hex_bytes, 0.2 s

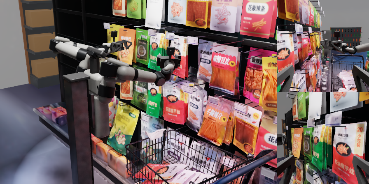R 171 430 1811, -3 -34 94, 100 1 4, 89. L -83 423 2083, 70 -29 -66, -68 1 -73, 89. Base. Camera 1768, 0 34 94, 100 0 0

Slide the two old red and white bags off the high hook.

8008008008008008000268008008008008008000318607AB800
